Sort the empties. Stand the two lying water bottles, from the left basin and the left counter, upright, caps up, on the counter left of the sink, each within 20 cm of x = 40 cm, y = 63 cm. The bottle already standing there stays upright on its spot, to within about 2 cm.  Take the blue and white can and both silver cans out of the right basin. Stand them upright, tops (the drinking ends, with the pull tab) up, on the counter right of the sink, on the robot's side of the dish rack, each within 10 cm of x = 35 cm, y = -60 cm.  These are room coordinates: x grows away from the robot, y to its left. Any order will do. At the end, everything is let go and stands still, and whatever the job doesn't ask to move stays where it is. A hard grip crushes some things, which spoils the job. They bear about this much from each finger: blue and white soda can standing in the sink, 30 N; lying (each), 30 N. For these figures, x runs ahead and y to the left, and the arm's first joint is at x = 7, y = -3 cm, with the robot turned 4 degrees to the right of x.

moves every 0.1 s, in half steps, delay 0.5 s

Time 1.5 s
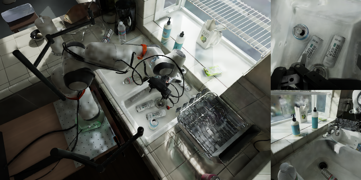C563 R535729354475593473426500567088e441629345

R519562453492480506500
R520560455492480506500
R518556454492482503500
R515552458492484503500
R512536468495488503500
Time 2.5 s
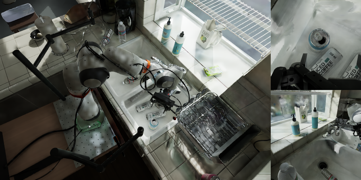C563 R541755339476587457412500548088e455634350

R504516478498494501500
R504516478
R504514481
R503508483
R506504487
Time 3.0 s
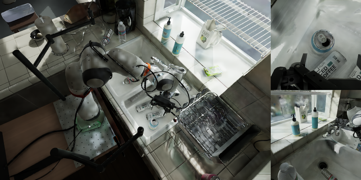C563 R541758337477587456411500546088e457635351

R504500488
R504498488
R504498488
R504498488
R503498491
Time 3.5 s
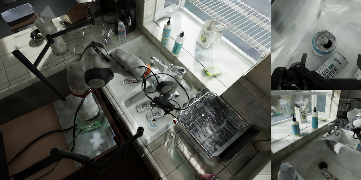C563 R541761335477586455411499545088e459635351

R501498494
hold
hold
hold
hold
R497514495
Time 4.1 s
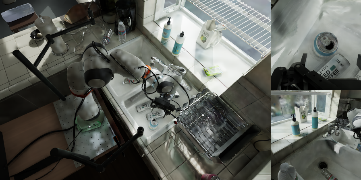C563 R542761334478586455410500544088e459635351

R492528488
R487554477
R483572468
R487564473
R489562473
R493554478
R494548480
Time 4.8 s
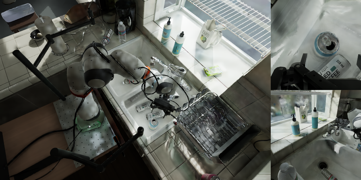C563 R542763333478587455410500543088e459636351

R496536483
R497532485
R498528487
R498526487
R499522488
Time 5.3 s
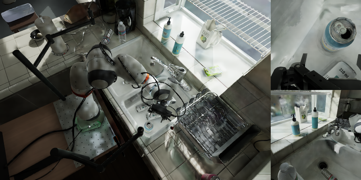C563 R539774328478587455409499542088e463638351

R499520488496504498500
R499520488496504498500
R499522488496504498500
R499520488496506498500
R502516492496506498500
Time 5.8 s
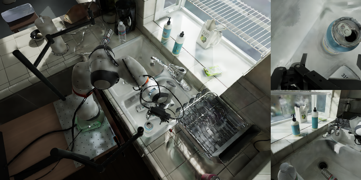C563 R537779326478587455409498542088e466639352

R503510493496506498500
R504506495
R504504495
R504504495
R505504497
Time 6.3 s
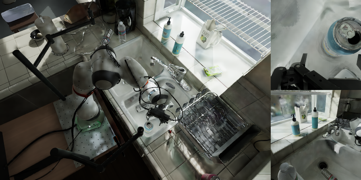C563 R537782325478587455409498541088e467640352

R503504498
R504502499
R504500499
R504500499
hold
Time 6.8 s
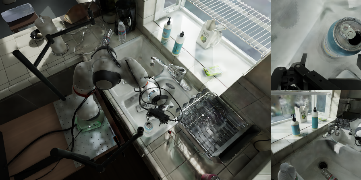C563 R536783324478586455410500543088e468640352

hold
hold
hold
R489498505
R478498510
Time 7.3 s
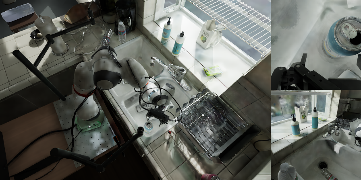C563 R537784324478586454410500544088e468641352

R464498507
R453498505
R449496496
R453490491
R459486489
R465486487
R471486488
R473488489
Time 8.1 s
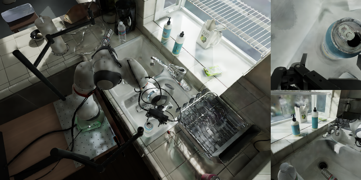C563 R534785323477585453410500544088e468641352

R476488492
R477488491
R476490490506498498500
R478490493506498498500
R481490496506498498500
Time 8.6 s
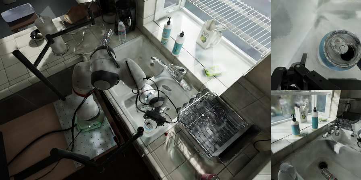C563 R530784320477585453410500544088e466639351

R482490502
R484490506
R486490504
R486490504
R488490503
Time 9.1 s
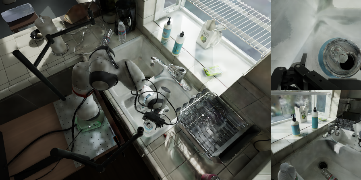C563 R529784317477585453410500544088e465639350

R489492502
R494494502
hold
hold
hold
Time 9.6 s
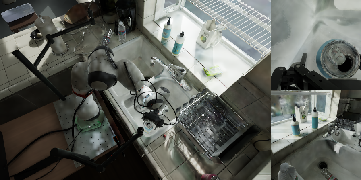C563 R528784318478586454410500544088e464638349

R503504501
R503504501
R503504501
R503504501
R503504501
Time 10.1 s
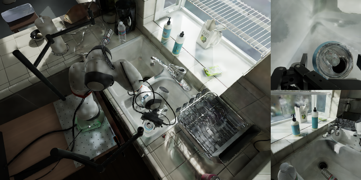C563 R526783318478587455410500543088e462636348

R503504501
R503504501
R503504501498500501476
R503504501498500501476
R504502499500500500480
R504500499499500498489
R504498499
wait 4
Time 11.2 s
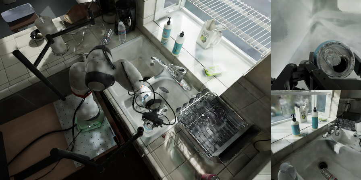C563 R526783318478586455410499543065e462637348

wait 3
R501488502
R501478504
R503458508
R501438512
R498422511
R494412513502500503500
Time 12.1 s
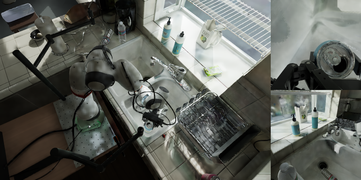C563 R527783318479586454410500543064e462637348

R489432512
R486454512503500505500
R483474511503500505500
R482486512504498507500
R482490512504498507500
